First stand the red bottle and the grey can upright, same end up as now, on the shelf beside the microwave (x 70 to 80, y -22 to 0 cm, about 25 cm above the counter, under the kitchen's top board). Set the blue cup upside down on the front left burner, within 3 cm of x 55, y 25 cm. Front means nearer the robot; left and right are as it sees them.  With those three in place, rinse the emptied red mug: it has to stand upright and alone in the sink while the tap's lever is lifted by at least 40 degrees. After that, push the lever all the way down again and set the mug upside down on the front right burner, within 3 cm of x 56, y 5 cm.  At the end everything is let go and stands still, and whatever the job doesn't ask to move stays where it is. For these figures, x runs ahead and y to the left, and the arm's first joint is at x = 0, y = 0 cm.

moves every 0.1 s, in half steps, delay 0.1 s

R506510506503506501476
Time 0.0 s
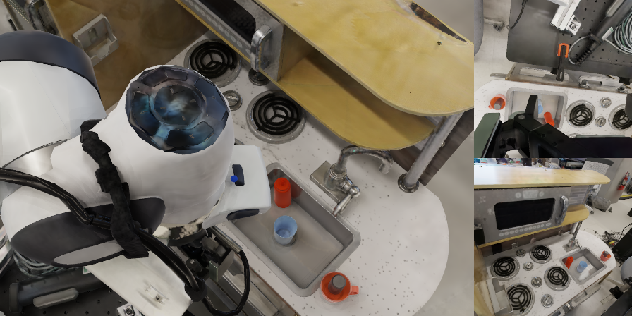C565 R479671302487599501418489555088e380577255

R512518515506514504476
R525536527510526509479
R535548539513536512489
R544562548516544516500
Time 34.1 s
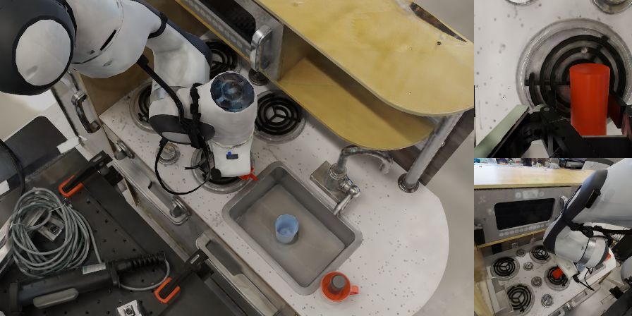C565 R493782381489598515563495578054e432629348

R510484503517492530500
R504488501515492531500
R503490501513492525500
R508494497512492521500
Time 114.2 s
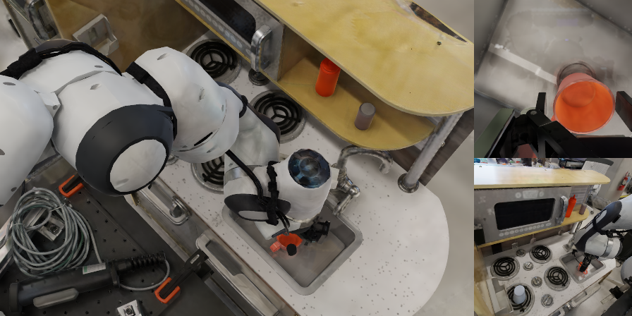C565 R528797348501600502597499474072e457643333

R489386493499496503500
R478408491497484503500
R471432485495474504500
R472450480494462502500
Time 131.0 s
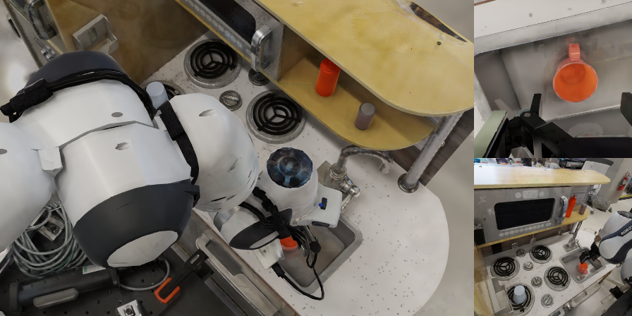C565 R525785345506600504445500583080e467628312

hold
hold
hold
hold
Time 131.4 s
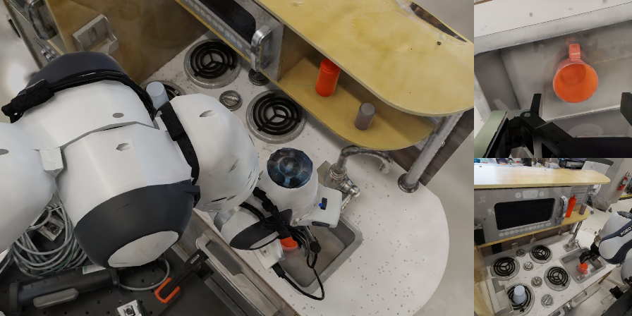C565 R525785345506600504444500583080e467629311

R500510500
R501522502
R501532502
R501540504
R504542505
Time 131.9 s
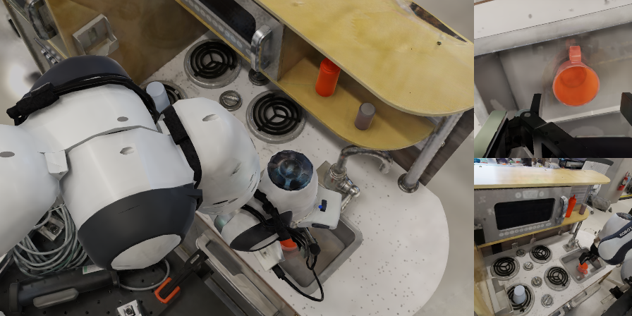C565 R525788345505600504444500583080e468631311

R506544506
R509540507
R509536507
R509530507
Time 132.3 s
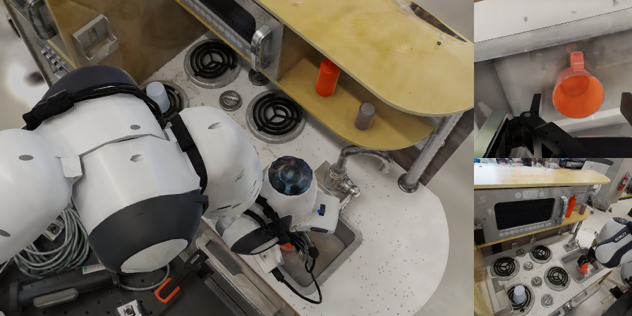C565 R525794345505600504444499583080e469636312

R506520506
R506518506
R506516506
R506518506
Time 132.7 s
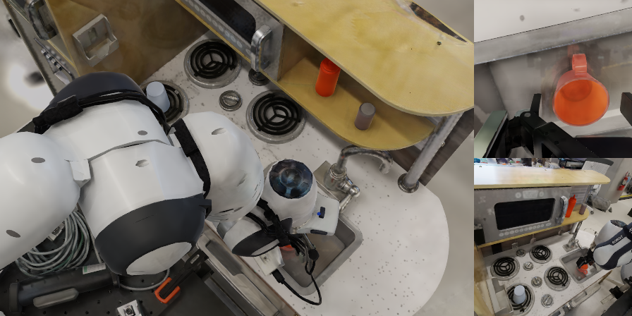C565 R525796345504600504444499583080e470639312

R506520506
R506516506
R506510506
R505506507
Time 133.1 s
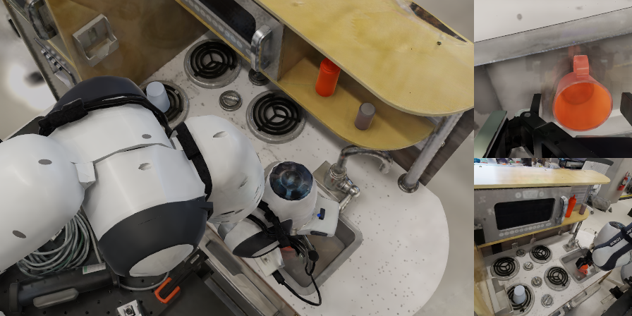C565 R526799345504600504444499583080e470641312

R504502505
R504500505
R503500503
hold
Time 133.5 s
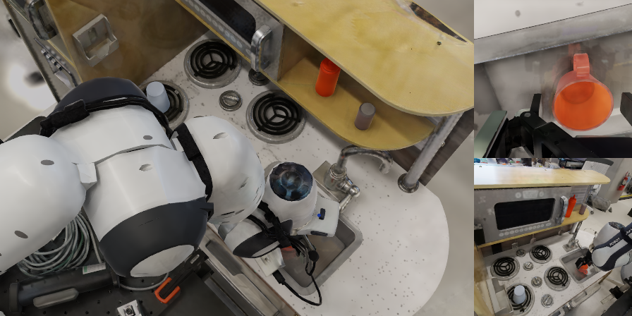C565 R526799346505600504444499583080e470641313

hold
hold
hold
hold
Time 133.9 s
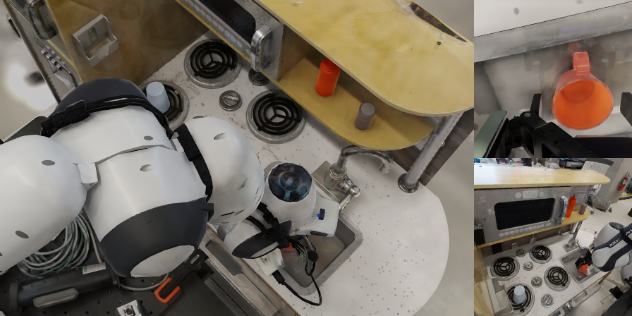C565 R526799346506600505444499583080e470642313

hold
hold
hold
hold
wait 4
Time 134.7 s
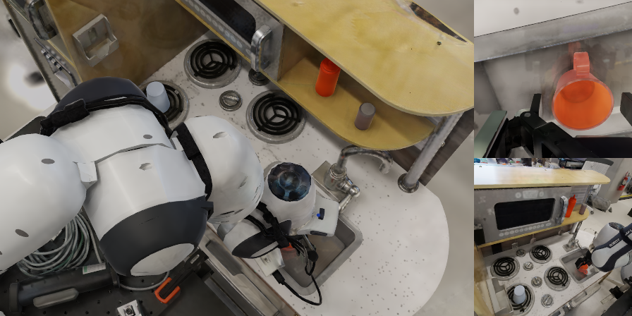C565 R526799346506600504444500583080e470642313

hold
R498500501500502500460
R498500501500502500460
R500500500500502500460
R500500500500500500460
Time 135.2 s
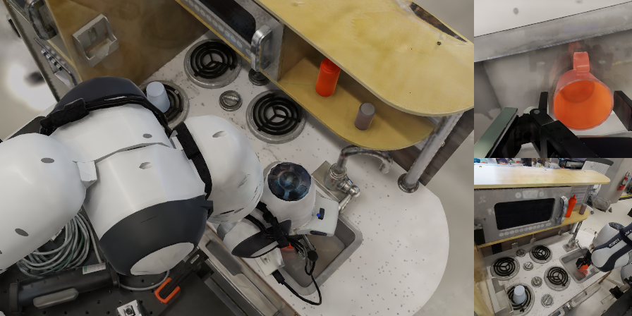C565 R526799346506600504444500583059e470642313

R500500500500500500460
R500500500500500500460
R499500498500500500460
R499500498
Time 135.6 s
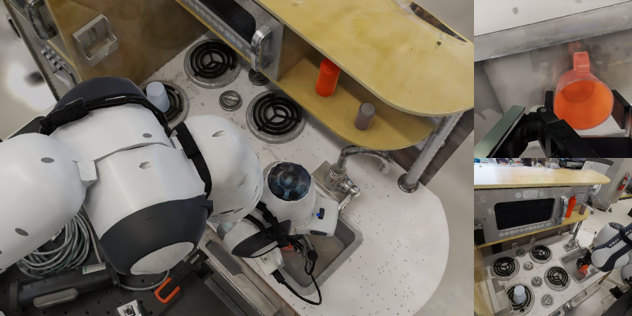C565 R526799346506600504444500583058e470640313

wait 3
R499474503500504506490
R498450507500510513490
R496412512500516523490
R494378519503522533490
R485376524504528541490
R475386526505532545490
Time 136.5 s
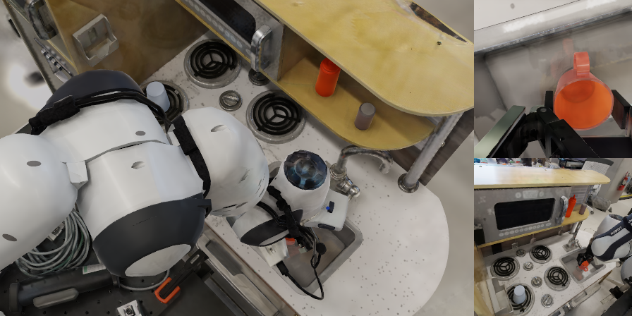C565 R527788348495600504452494587058e469634310

R465416527505534549490
R460442531505534549490
R461464535505534549490
R463476539507534549490
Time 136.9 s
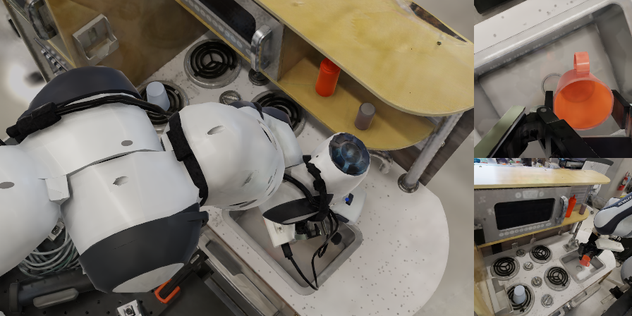C565 R521777351473596508469484594058e470628305

R466484542507536549490
R470490542507536549490
R473492543507536549490
R474492545507536549490
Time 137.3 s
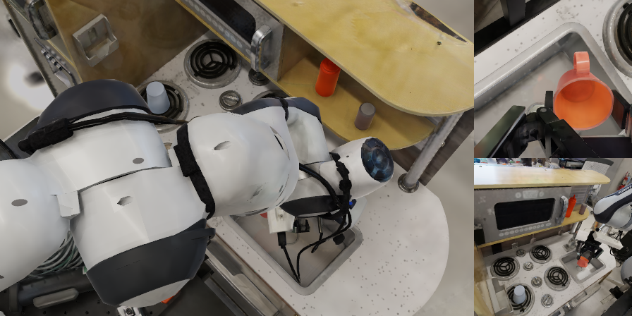C565 R514774356454588515489478597058e472632303

R475490545507536549490
R475488545507536549490
R477486544507538549490
R477484544507538550490
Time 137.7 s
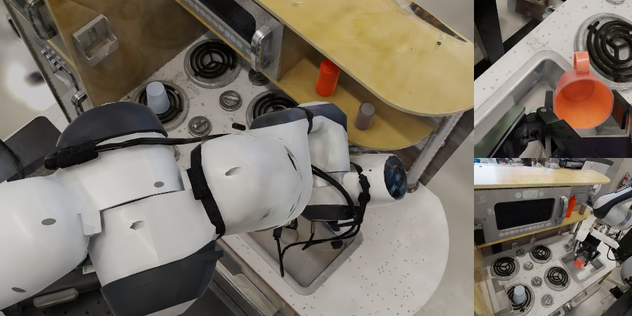C565 R509773361439575526511476596058e474639301

R477482544505538551490
R477480544505536551490
R479480543507536550490
R479478543507536550490
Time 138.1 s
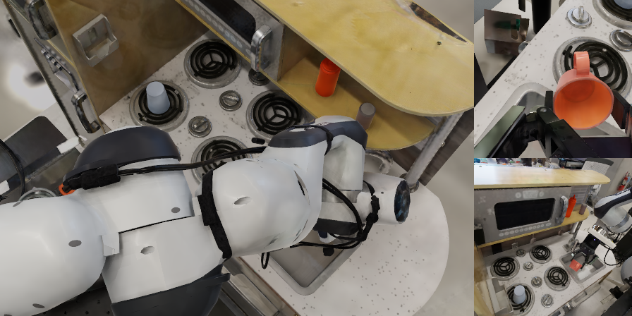C565 R503772366429559538532480592058e476648298

R479478543507536550490
R480476541505536551490
R482484540505536551490
R484490539507536549490
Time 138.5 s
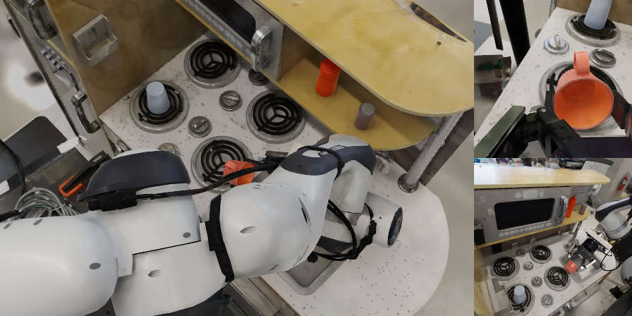C565 R498771372425542551551488585058e477656295

R490502533506530540490
R496508525506522534490
R503506520505516526490
R509502518505514521490e492552503
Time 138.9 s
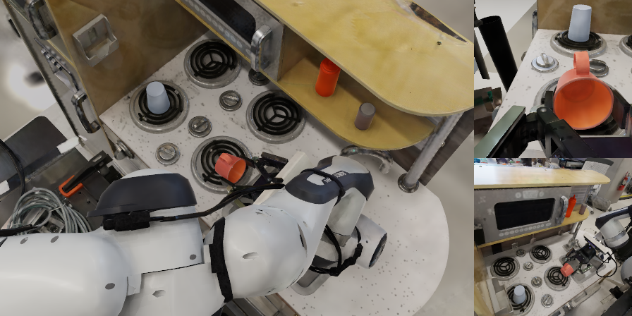C565 R494774375426529561562496578058e477663293

R512500515503510516490
R513500508502506512490
R512504504501502508490
R510506505501502508490
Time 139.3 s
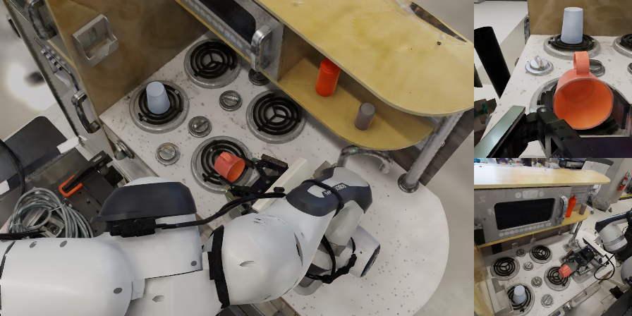C565 R495776376428525564566498575058e476668293

R510504505501502508490
R510504505500502506490
R510502503
R510502503
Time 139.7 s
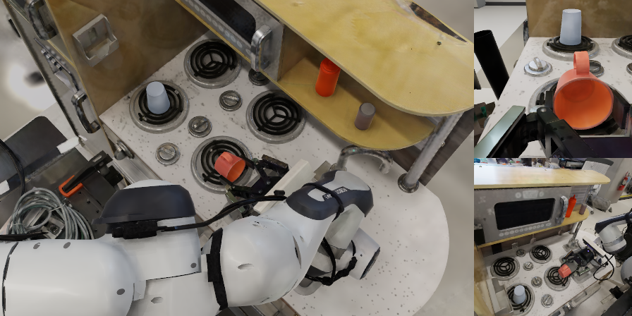C565 R495776377427523565566498575058e475670293

R510502503
R510502503
R507502502
R504504501
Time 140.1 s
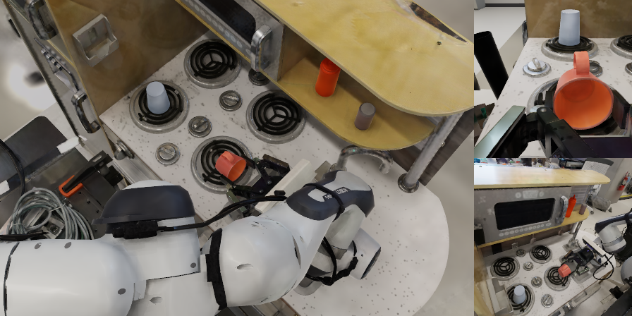C565 R495776377427522565567499575058e475671294

R504504499
R502504499
R502504499
hold
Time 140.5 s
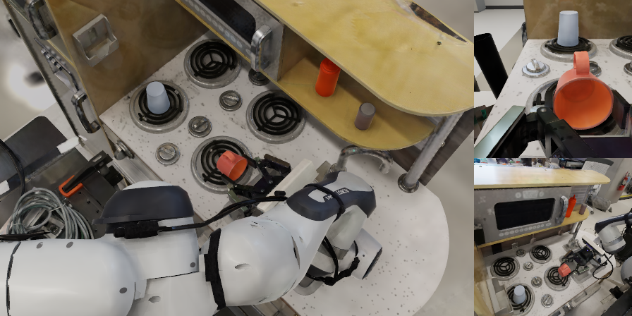C565 R496776377427522565567499575058e475672294

R501504497
R499504498
R499502498499500498529
R499502498499500498529
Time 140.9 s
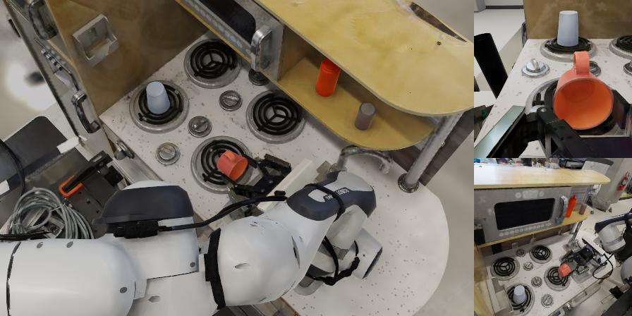C565 R496776377427522565567499575058e475672294

R499502498499500498529
R498496501500500500521
R499490504498500494513
R499490504492498490500
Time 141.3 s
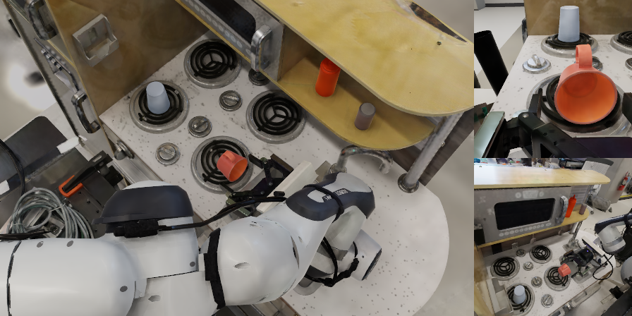C565 R496778377428523565567500574087e475671295

R498488505484498480500
R490482501478496474500e510374528
R484476497469496466500e506344536
R478472493465494461500
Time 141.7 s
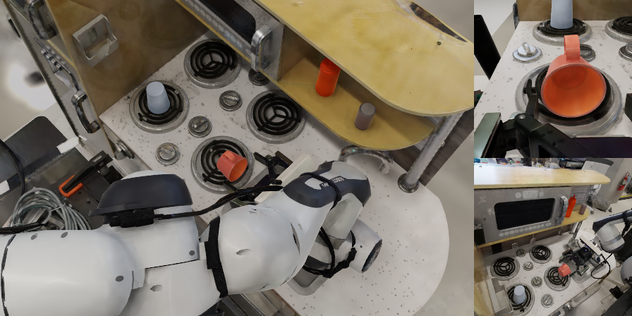C565 R498780380432537563568499573087e475664298

R474468486463494460500
R468468482463494460500
R466470476463496460500
R465472472461498463500
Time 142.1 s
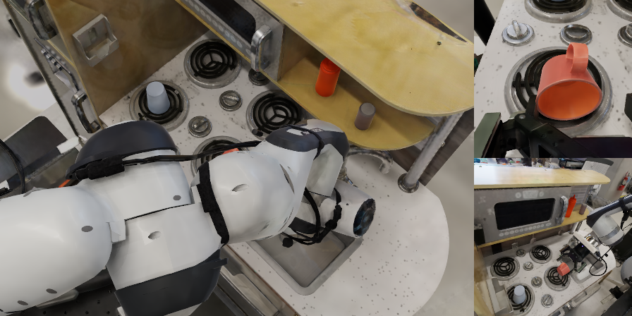C565 R499780382442561554567497575087e473647306

R465474472461498463500
R465474472460498463500
R467476473460498463500
R467478473459498461500
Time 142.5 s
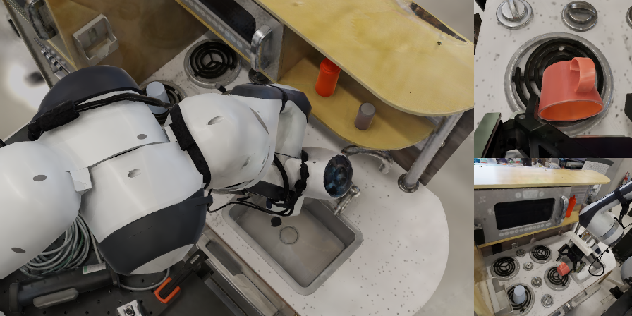C565 R498780382457581541566497575087e467635315

R470478475459498461500
R469480473459496461500
R471482472459496461500
R473484471459496461500
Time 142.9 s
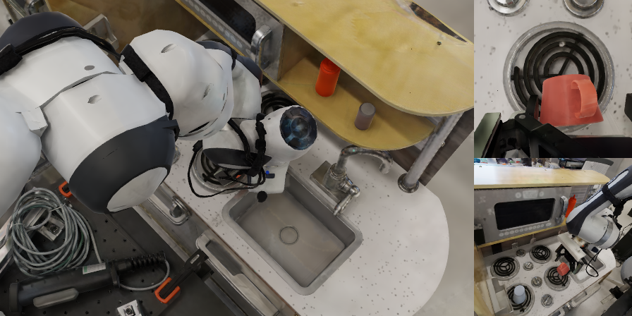C565 R497780383476594524566498575087e456627327

R475486471461496461500
R477488470461496461500
R477490472461498461500
R479492471461498461500
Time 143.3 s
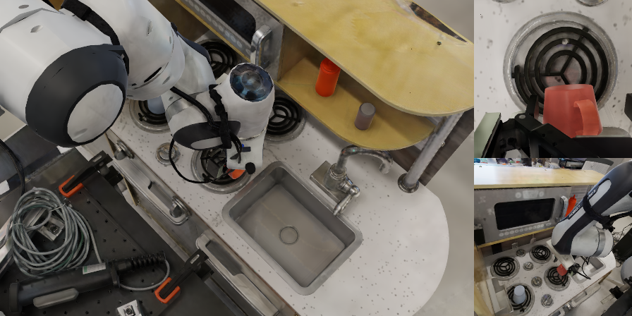C565 R496780383496600506566498575087e441625340

R482498472461498463500
R486506471462498465500
R491512467469498471500
R494516464473498478500
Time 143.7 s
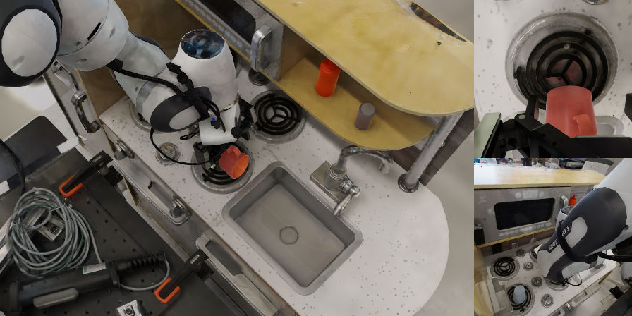C565 R494778385516598490565497576087e423628351

R499516460479500488500
R502512459485500495500
R503510461490502501500
R500508464491502503500
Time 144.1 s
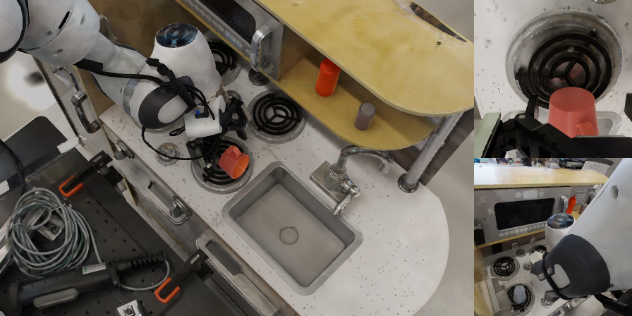C565 R494779384523596485565496576087e414631355

R497508467491500505500
R493510468491500505500
R493510475494500506500
R493508481
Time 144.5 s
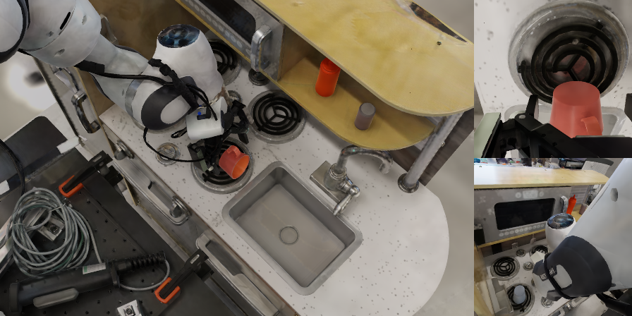C565 R495779381522596482564499576087e415632355

R493506487
R492502494
R492500501
R492498503
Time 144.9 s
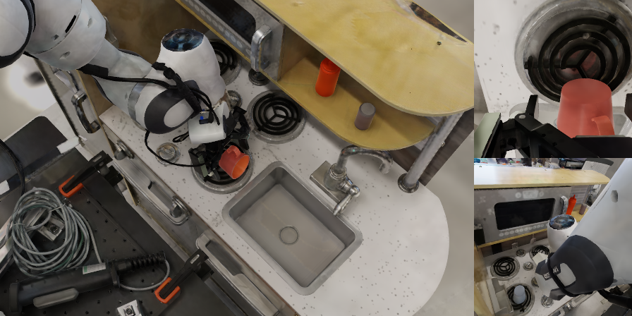C565 R495780379521596481565501576087e416632355

R494496502
R496494501
R498494501
R500494500
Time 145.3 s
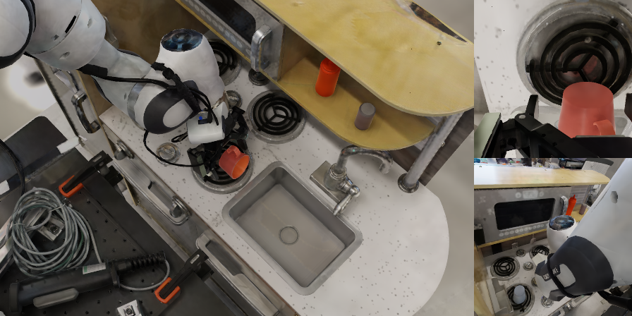C565 R494780380521596481565501576087e416632355

R500494500
hold
hold
hold
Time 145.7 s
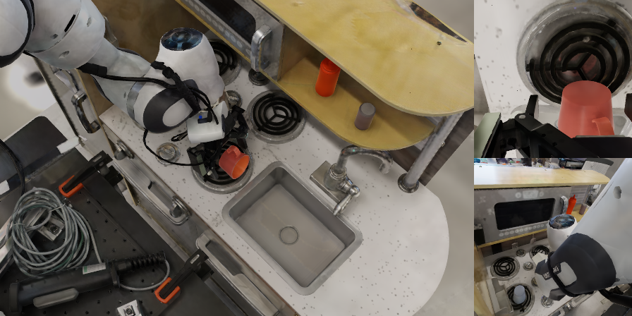C565 R494780380520596481565501576087e416631354

hold
hold
hold
R500502500500500500460
R500502500500500500460
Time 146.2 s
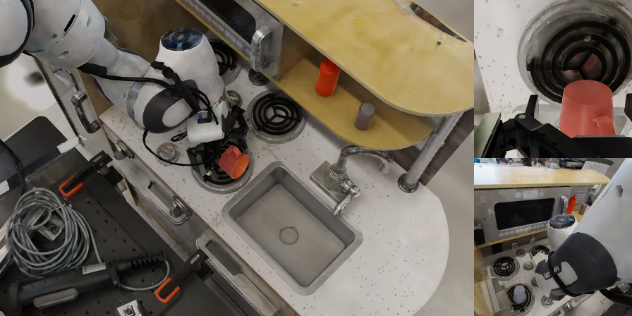C565 R494779380520596481565501576084e416631354

R500502500500500500460
R500502500500500500460
R500502500500500500460
R501502502500500500460
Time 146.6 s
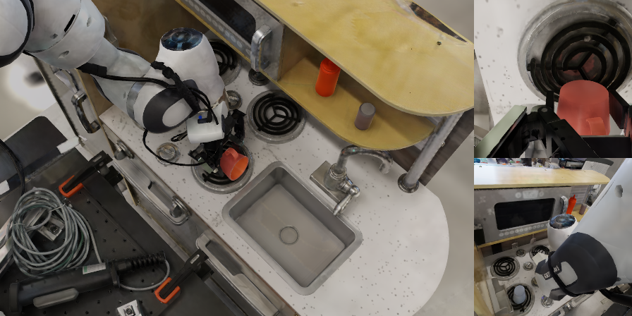C565 R494779380520596481565501576051e416631354

R500502500500500500460
R500502500500500500460
R500502500500500500460
hold
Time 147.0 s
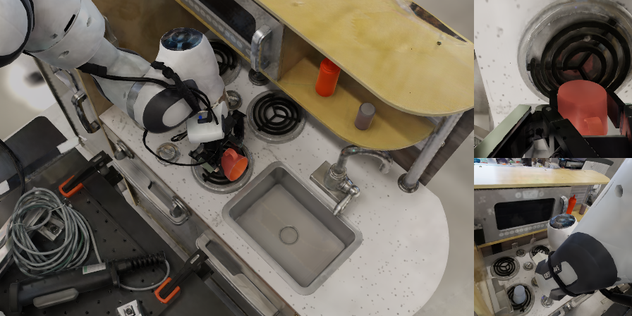C565 R494779380520596481565501576051e418630354

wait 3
R498494501506500504490
R496488501512500509490
R494474502522500520490
R491462503529502528490
R489458504536504536490
R489456504540504541490
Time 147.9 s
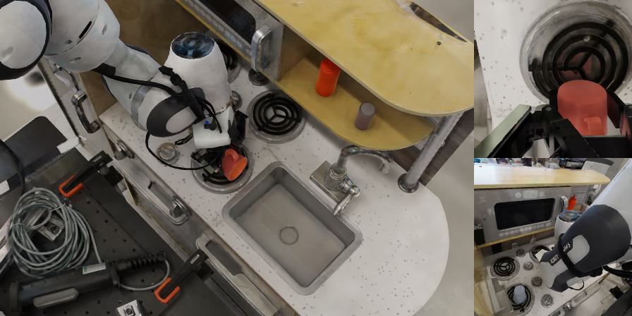C565 R493778380509599491565501576051e427625348

R489462504542504540490
R488468502542504540490
R484478502540504541490
R477484502541504543490
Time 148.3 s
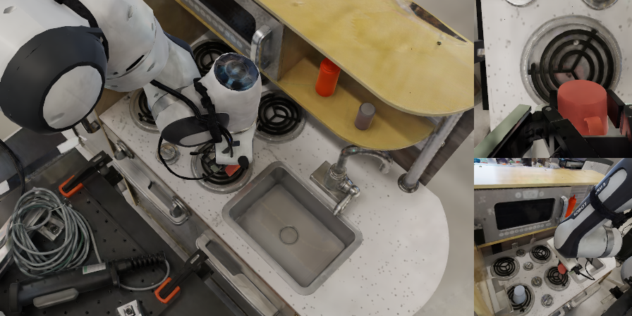C565 R494773381489599513566498575051e445618333

R476490504539504544490
R477492508539504544490
R483496512541504543490
R486500515541504543490
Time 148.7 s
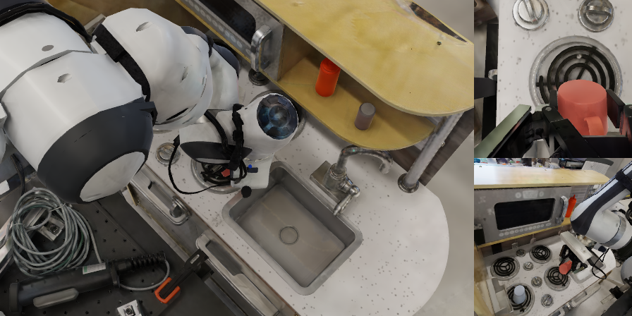C565 R491769380470590531567497574051e458618319

R487508517541504545490
R490514519541506545490
R490518520541506545490
R493520522541506545490
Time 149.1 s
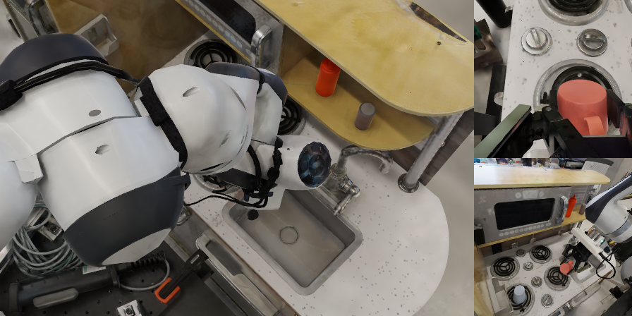C565 R490767379452574548568497573051e467623307

R493520524541506545490
R493522524541508545490
R494522525542508547490
R494524525542508547490
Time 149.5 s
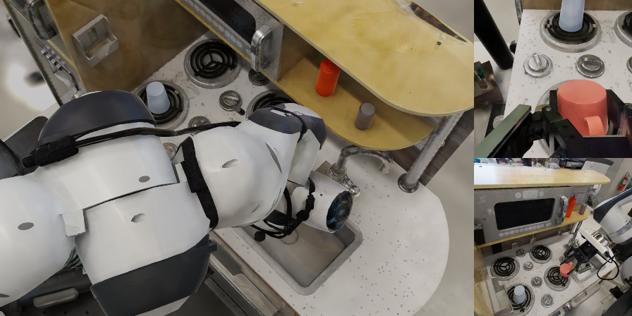C565 R489766380440552561569497572051e473635299

R496528525539508546490
R499532526539508546490
R500540525532506537490
R502546525523506530490
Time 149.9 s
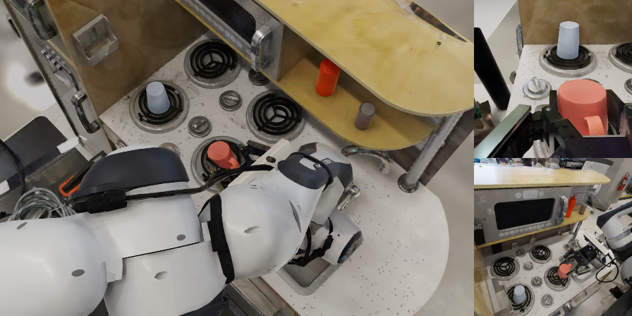C565 R488766381433526569571497570051e477650293

R502548523517504524490
R497542522511502519490
R496538518507500514490e486578526
R495538515502500512490e485564529
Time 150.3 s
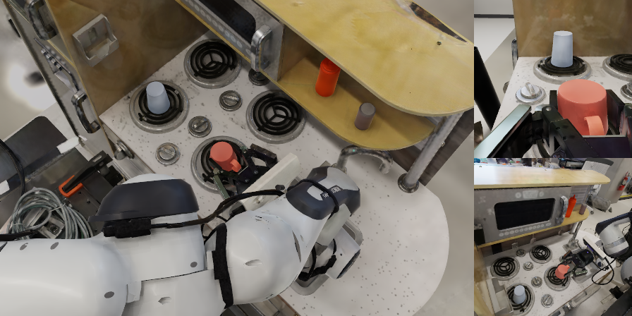C565 R490770383433515572573496569051e477663292

R493540511500500511490
R489538510496498508490
R486534509496498508490
R484530508494498508490
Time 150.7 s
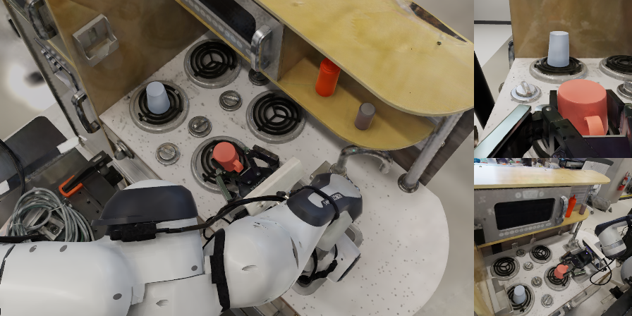C565 R491772383433513573573495568051e476667292

R483526506494498508490
R485526505494498508490
R484526503494498508490
R485524505494498506490
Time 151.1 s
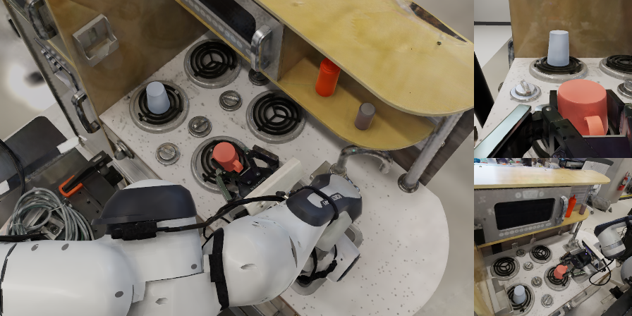C565 R490773383433512573573496568051e476669293

R489518506495498504490
R495508504
hold
R505500496
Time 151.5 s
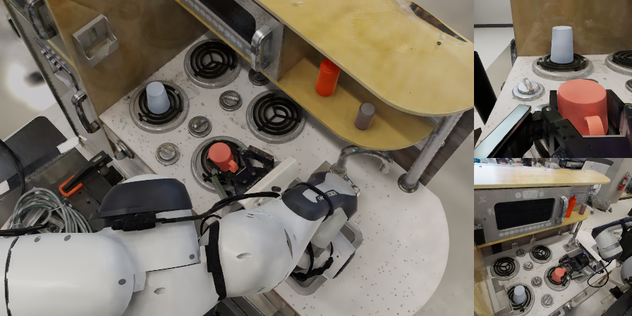C565 R488775385431512572572499569051e475671296

R504500494
R501500496
hold
hold
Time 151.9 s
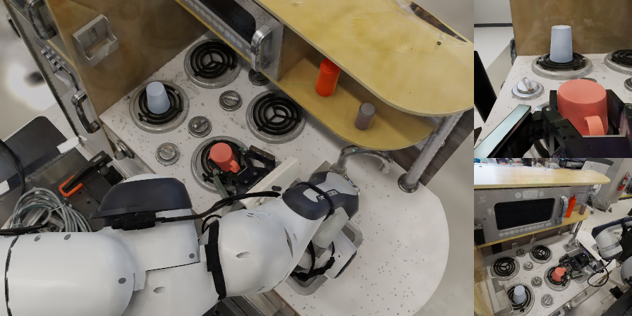C565 R489775384432513572572499569051e475671296

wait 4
R499500496500502500529
R499500498500500500529
R497498499500500500529
R498498501500500500522
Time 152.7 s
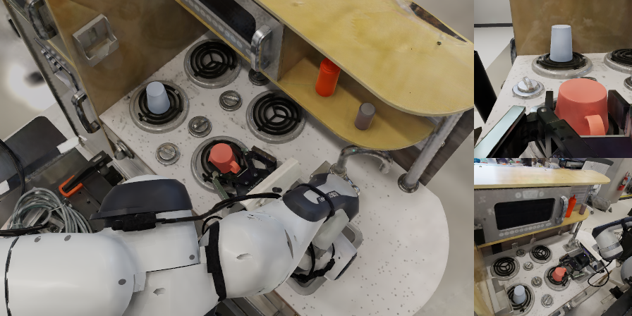C565 R489776384432513572573500569067e475671295

R497496503500500500514
R497496503500500500505
R522464477
R547432454499500496500e516432484
